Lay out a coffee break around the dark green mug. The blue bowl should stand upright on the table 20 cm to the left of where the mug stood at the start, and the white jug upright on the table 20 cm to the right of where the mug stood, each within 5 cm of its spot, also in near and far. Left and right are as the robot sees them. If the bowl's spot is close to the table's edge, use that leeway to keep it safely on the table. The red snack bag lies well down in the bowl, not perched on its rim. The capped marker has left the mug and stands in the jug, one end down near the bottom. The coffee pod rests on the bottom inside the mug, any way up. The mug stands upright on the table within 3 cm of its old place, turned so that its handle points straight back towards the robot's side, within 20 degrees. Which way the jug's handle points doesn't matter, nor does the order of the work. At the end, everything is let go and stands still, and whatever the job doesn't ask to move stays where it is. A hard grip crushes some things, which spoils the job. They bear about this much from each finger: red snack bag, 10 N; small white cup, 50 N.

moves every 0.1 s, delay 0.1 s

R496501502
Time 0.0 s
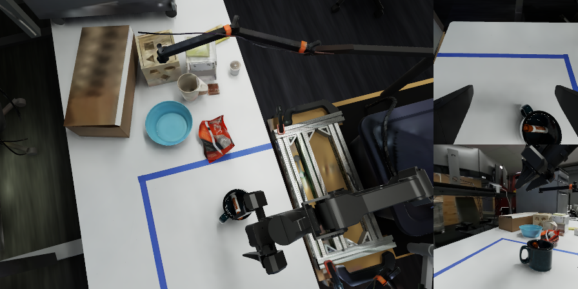C574 R515693242428566480473500596086

R487503507503500500500
R473507515507501500500
R460512525511501499500
R450519535513501498500
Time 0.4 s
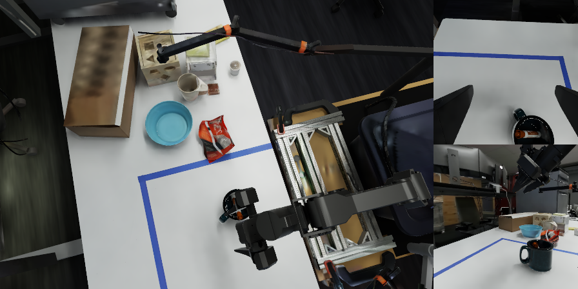C574 R507696246428568484473495596086

R444526546515501497500
R442534558516501496500
R443540568516501495500
R448547576515501494500
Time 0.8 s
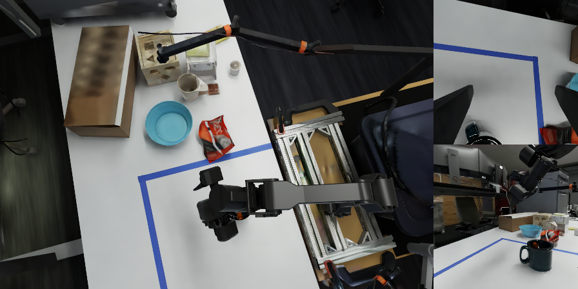C574 R485708266432574499473477593086

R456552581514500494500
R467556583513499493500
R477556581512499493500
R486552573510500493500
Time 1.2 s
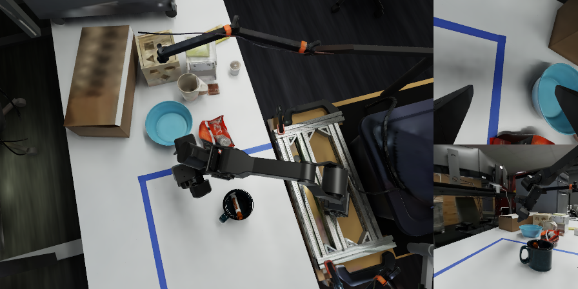C574 R470731298440579512469463588086

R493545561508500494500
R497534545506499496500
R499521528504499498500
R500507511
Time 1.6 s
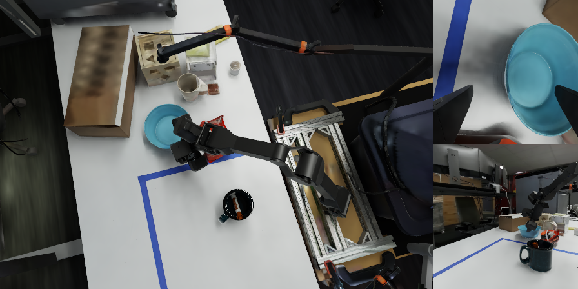C574 R468748320446582519465457583086

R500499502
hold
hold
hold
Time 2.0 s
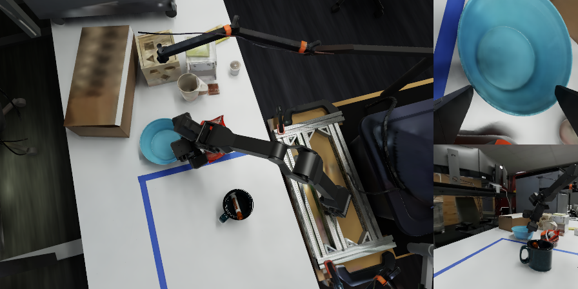C574 R468749322446582519464457583086

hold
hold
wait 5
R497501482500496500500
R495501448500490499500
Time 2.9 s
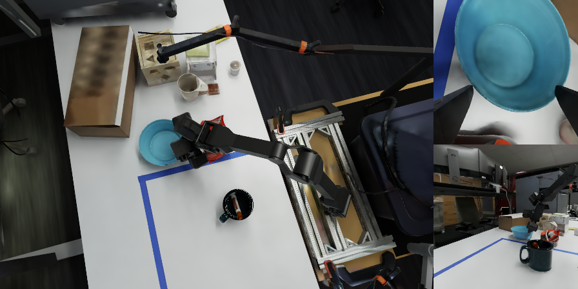C574 R468749321446582519464457583086

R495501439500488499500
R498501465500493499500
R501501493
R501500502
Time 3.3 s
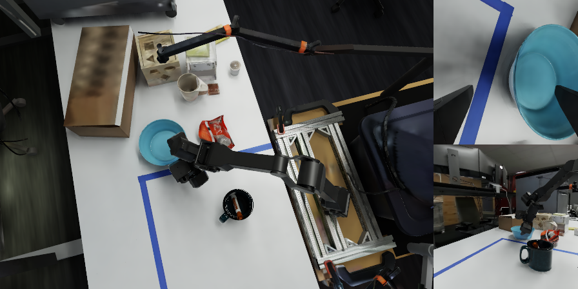C574 R466749304444582512454457578086

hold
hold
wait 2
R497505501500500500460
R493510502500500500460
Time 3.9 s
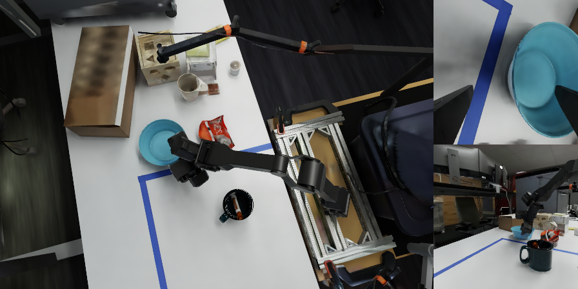C574 R466749304444582513455457578079

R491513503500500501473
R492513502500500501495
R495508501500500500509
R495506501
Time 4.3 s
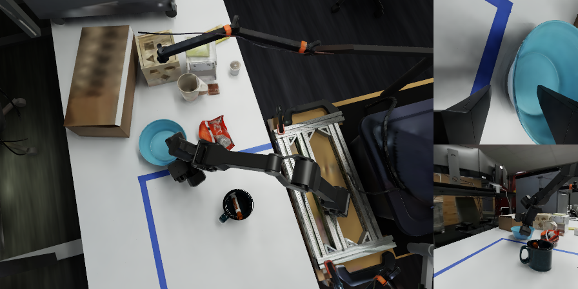C574 R464754305444582513455457578045

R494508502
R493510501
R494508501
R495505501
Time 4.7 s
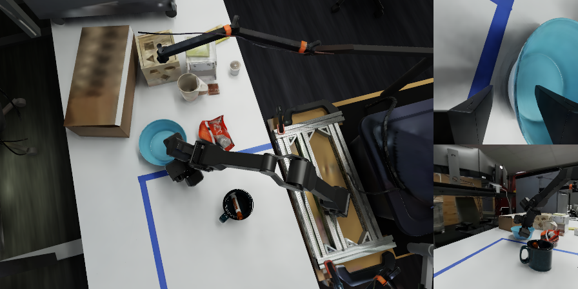C574 R461757306444582513455457578044

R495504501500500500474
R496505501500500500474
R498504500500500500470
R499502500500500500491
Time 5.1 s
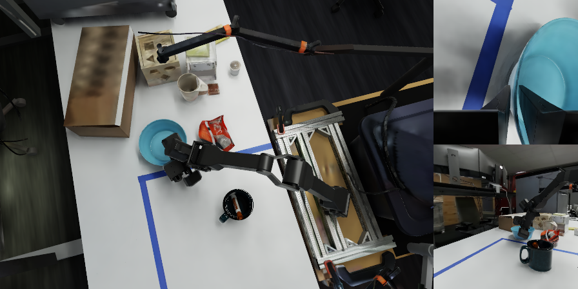C574 R460759306444582513455457578006

hold
hold
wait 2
R500494500
R500488500
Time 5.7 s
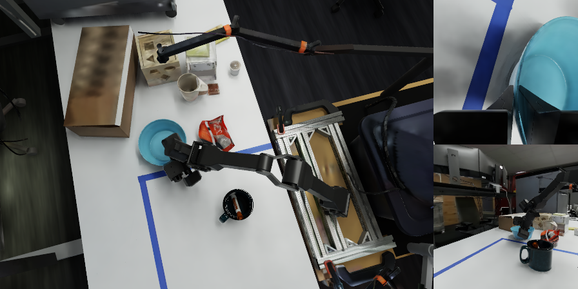C574 R460759306444582513455457578002

R501485500
R500483500
R500488500
R500496500
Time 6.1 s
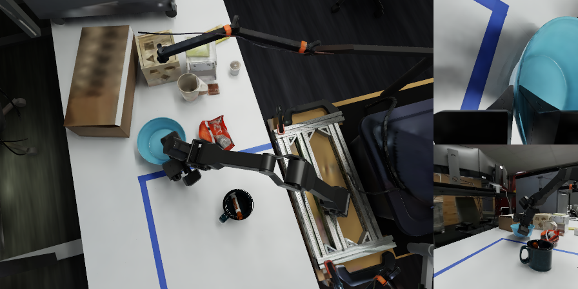C574 R460754306444582513455457578002

hold
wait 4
R500499494
R502498476500497500499
R505494452500494500499
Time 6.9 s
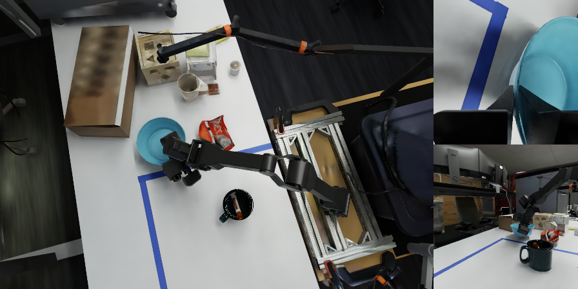C574 R460753304444582513454457578002

R511492429499491499499
R519490412499489499499
R531491400499487499499
R545492395499485499499
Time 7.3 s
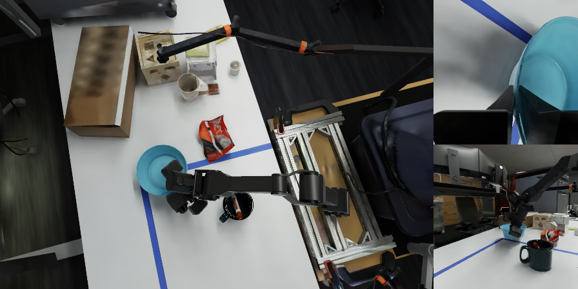C574 R466749275444583505444458571002

R558495397499484499499
R571497404500483499499
R580500414500483500499
R586503428500483500499
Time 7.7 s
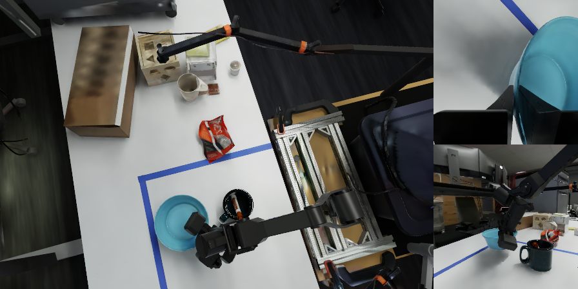C574 R490747235445583491428458556002

R586507443499484500499
R584509458499485500499
R577510472500486500499
R566511483500487500499
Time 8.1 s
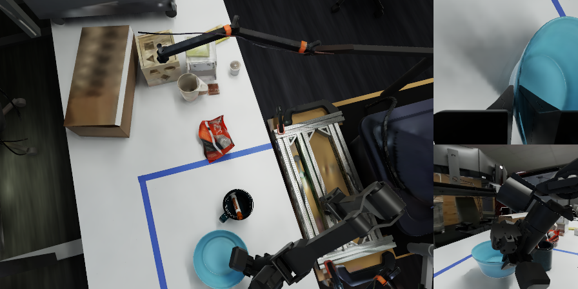C574 R524749214448583479418458539002

R553511490500490500499
R539509496500493500499
R523505499499496500499
R509501500
